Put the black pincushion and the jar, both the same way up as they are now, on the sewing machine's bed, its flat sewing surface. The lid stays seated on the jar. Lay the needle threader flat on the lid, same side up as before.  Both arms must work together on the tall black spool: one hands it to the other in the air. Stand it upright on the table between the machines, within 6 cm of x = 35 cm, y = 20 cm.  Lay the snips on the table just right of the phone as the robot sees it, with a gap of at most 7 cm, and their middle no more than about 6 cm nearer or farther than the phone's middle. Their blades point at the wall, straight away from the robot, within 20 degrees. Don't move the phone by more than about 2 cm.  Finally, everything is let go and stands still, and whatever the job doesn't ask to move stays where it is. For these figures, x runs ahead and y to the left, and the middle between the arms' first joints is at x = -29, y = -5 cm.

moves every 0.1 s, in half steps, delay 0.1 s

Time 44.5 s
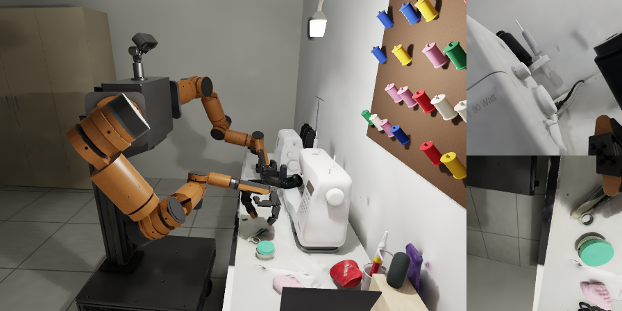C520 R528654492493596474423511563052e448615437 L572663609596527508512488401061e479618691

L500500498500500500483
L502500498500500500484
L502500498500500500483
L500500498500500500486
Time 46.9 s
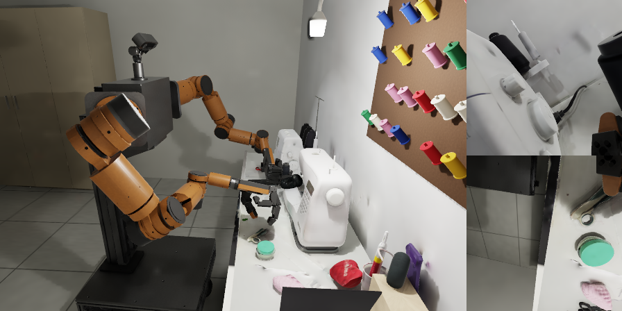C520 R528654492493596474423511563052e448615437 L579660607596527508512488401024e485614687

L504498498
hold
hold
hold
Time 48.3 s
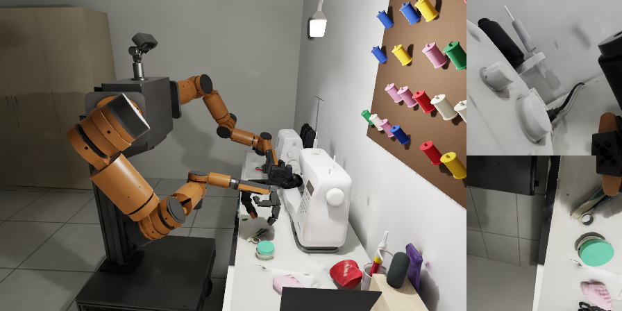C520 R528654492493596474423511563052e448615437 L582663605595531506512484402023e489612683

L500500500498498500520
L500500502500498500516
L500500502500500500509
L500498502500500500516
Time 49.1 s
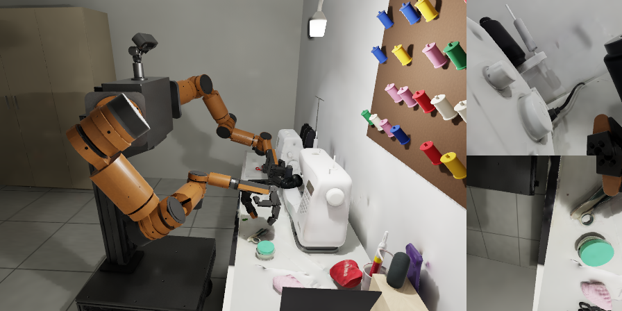C520 R528654492493596474423511563052e448615437 L582662606595532507512483402077e488612683

L498494504500500500505
L488496501
L478498499
L472498499
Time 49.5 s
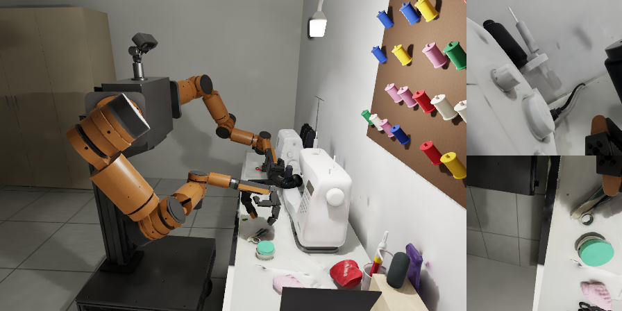C520 R528654492493596474423511563052e448615437 L580661606595532507512483402085e487613685

L472498499
L474498499
L474498499
L472496499
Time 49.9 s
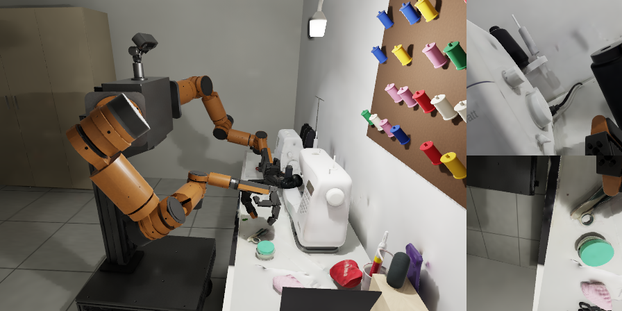C520 R528654492493596474423511563052e448615437 L574660606595532507512483402085e482616688

L471496497
L471498497
L472498499
L480498500
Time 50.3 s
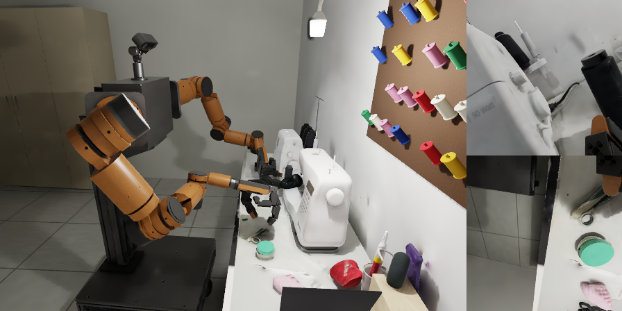C520 R528654492493596474423511563052e448615437 L568659606595532506512483402085e478618690

L484492500500500500481
L482484498500500500481
L480482498
L478482501
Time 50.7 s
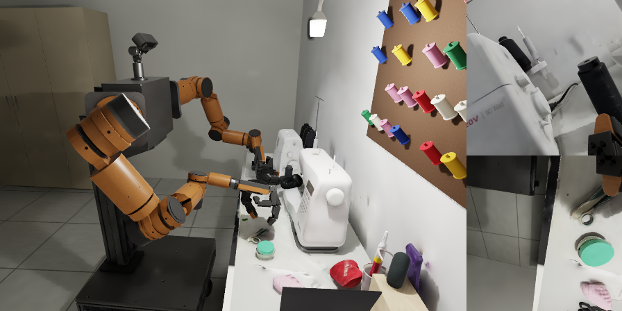C520 R528654492493596474423511563052e448615437 L564657605595532506512483402066e475619692

L478482501
L482484500
L486482500500500500487
L486478500500500500487
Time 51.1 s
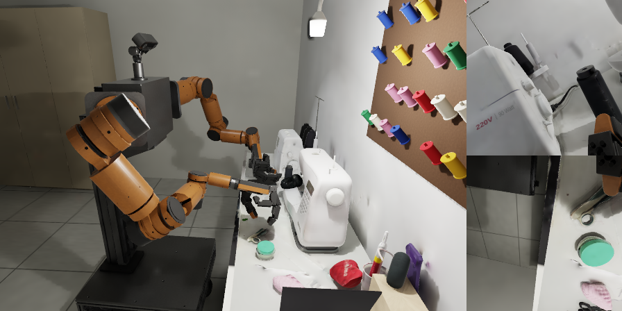C520 R528654492493596474423511563052e448615437 L560653605595532506512483402059e473620694

L488478499
L494488501
hold
hold
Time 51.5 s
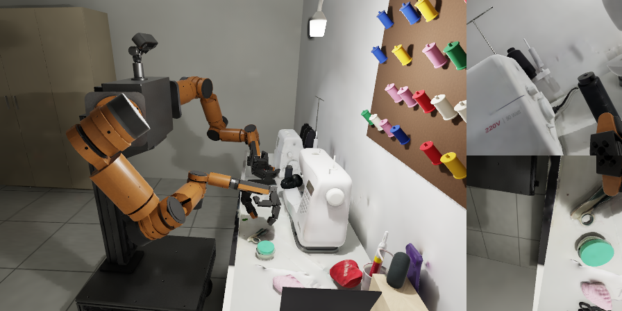C520 R528654492493596474423511563052e448615437 L558650605595532506512483402053e472620696

hold
R500512502
R500524502
R500528500500502500500
R500528500
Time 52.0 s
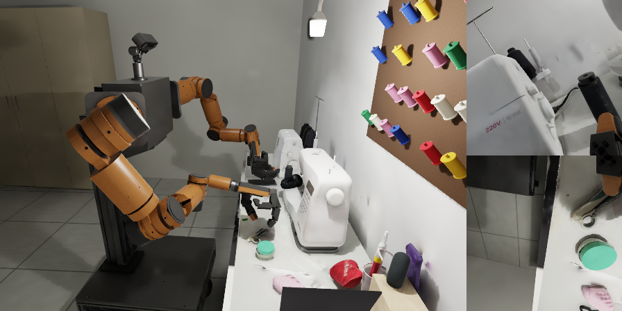C520 R528657492493596474423511563052e447615438 L558650605595532506512483402053e472620696

R498520500
R498522500498502500500
R498526502
R498526502500502500500
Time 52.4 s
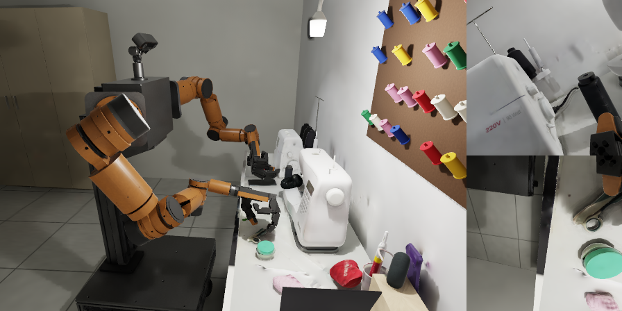C520 R528662492492596474424511564052e447616439 L558650605595532506512483402053e472620696

R500528500
R500524500500502500500
R498520500e509496507
R498520502e511494507
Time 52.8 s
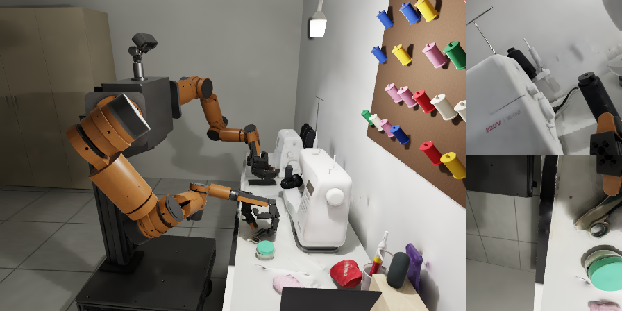C520 R527668492492596475425511565052e446616441 L558650605595532506512483402053e472620696

R502514500
R500510500
R502508498500502500493
R502504498500502500493
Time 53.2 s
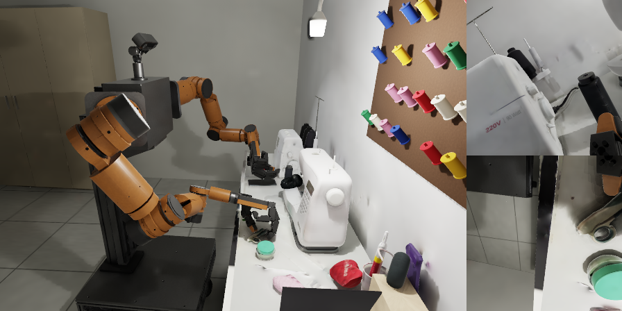C520 R527671492492596474425511565049e447615441 L558650605595532506512483402053e472620696

R502506498500500500485
R502510498500500500486
R500508498500500500493
R500504498500500500495
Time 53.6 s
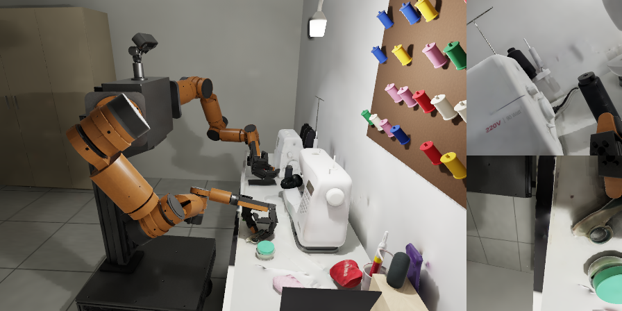C520 R528672492492596475426511566029e447615442 L558650605595532506512483402053e472620696

R500500498500500500492e510496497
R500500500500500500494e510496497
hold
hold
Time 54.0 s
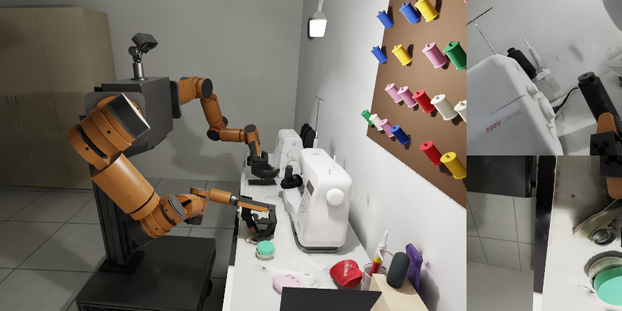C520 R528673492492596475426511566019e448615441 L558650605595532506512483402053e472620696

hold
hold
hold
R500500500500500500491
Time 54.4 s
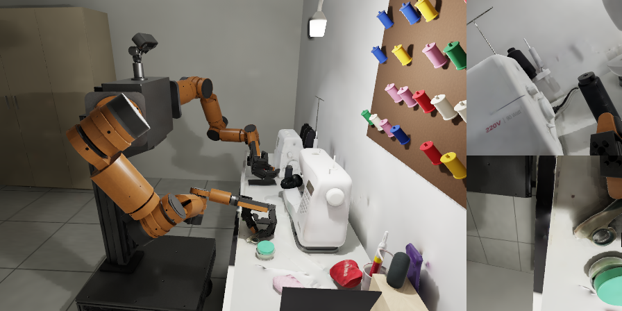C520 R528673492492596475426511566020e448615442 L558650605595532506512483402053e472620696

R500500500500500500491
hold
hold
hold
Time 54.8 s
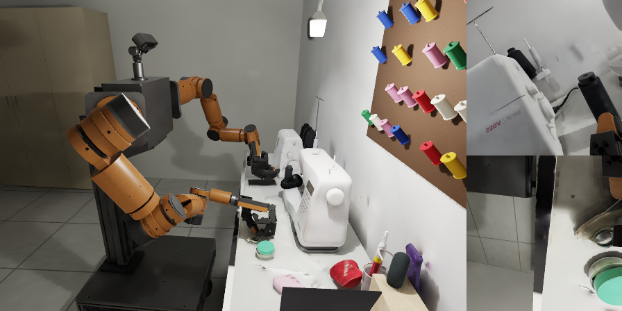C520 R528673492492596475426511566011e448615442 L558650605595532506512483402053e472620696

hold
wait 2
R500488500
R500476500
R500472500
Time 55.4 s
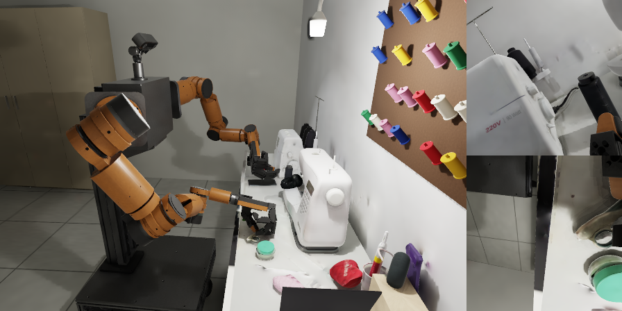C520 R528671492492596474425511566011e448615441 L558650605595532506512483402053e472620696

R500484500
R502484500
R500476500
R500482500
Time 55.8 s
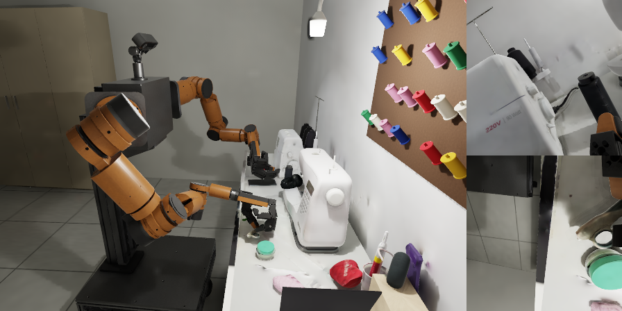C520 R528666492492596474425511566011e449614440 L558650605595532506512483402053e472620696

R500494500
hold
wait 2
R506502532502492498500e507496509
R517506609507472493500e520486536
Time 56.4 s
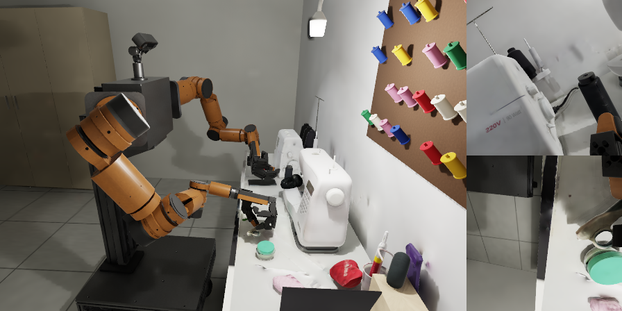C520 R528665493492596475425511565011e450613441 L558650605595532506512483402053e472620696

R522510683511452489500e536472564
R519508709511444489500e540462580
R515500694509446489500e536456580
R510498652505456491500e526460569
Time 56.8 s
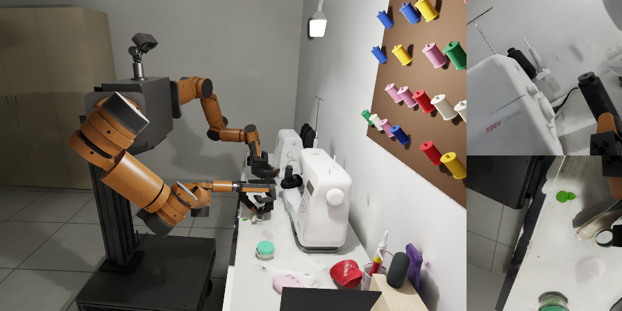C520 R531668531506599484407512536011e456608453 L558650605595532506512483402053e472620696

R510494585499474494500e515474544
R506494530498490496500e506488517
R501498506
hold
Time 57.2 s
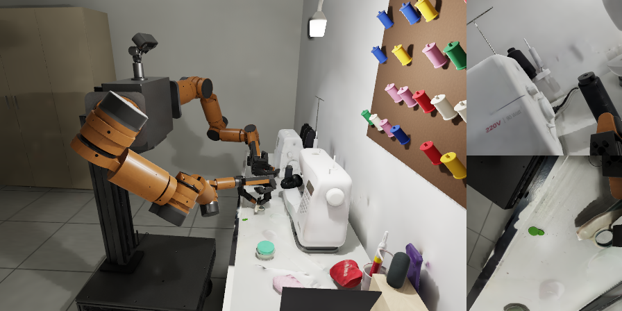C520 R533667547512598486403515520011e459603461 L558650605595532506512483402053e472620696

hold
hold
R500512500
R500524500
R500524500
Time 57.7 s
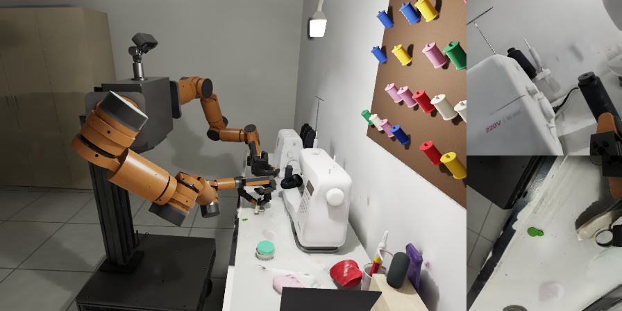C520 R533669547512598486403515520011e459603462 L558650605595532506512483402053e472620696

R500514500
R498510500
R498508500
R500508500
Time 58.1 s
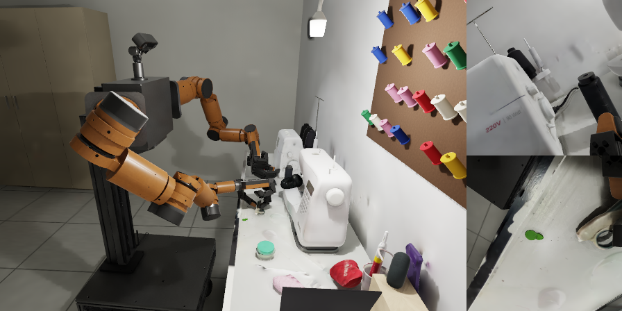C520 R533672547512598486403515520011e457604464 L558650605595532506512483402053e472620696

R500506500500500500510
R498502500500500500510
Re508494501
Re508494501
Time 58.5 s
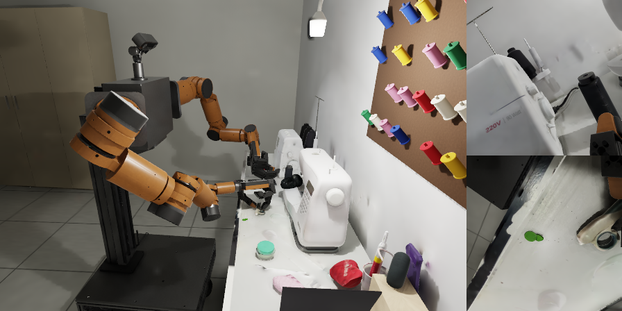C520 R533673547512598486403515520022e456604465 L558650605595532506512483402053e472620696

hold
hold
hold
R500500498500500500508
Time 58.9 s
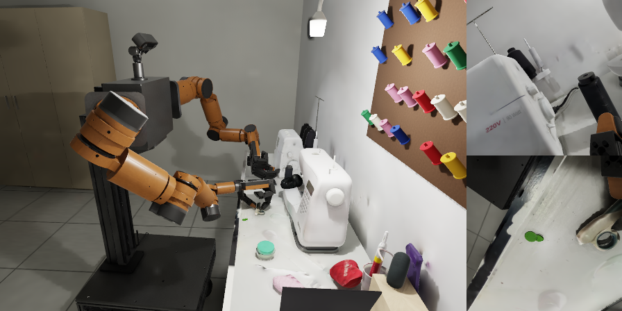C520 R533673547512598486403515520021e457603465 L558650605595532506512483402053e472620696

R500498500500500500508
R500498500500500500509
R498496500500500500506
R498494500500500500509
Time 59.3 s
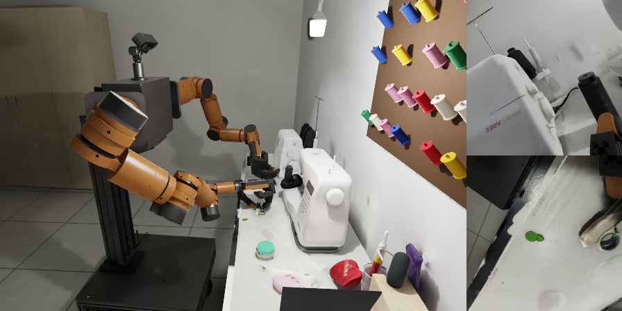C520 R533672547512598486403515520034e457603464 L558650605595532506512483402053e472620696

R500494500500500500506
R500484500500500500511
R498474498500500500508
R498472496
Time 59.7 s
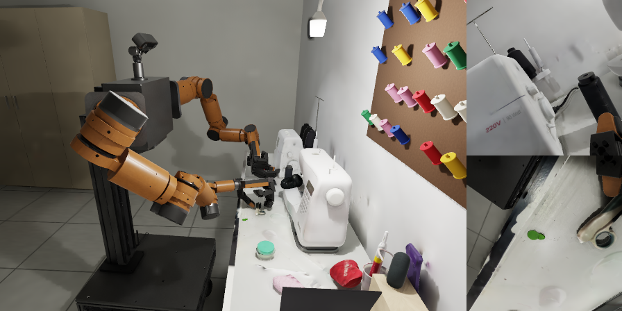C520 R532670547512598486403515520051e459603463 L558650605595532506512483402053e472620696

R498472498e525486487
R500480498e519486494
R497480494500500500518
R491476491500502500518
